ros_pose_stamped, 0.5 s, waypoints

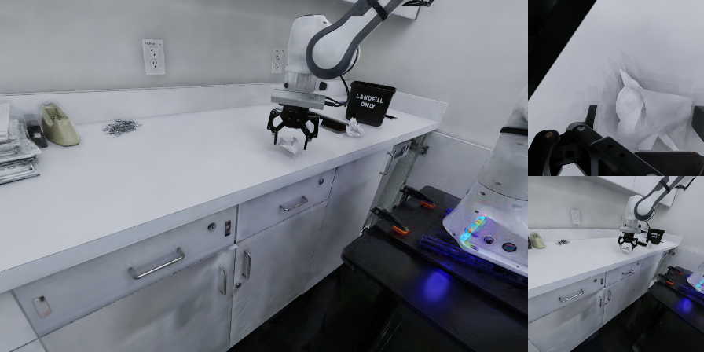R 490 176 24, -3 2 -100, 83 56 -2, 88. Camera 28 756 327, 60 -63 -49, -67 -73 10
pose: {position: {x: 0.4905, y: 0.1761, z: 0.0241}, orientation: {x: -0.468, y: -0.884, z: 0.000, w: 0.018}}
gripper: {position: 0.0876}

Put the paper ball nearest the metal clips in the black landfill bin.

pose: {position: {x: 0.4958, y: 0.1735, z: 0.0138}, orientation: {x: -0.467, y: -0.884, z: 0.002, w: 0.001}}
gripper: {position: 0.0350}
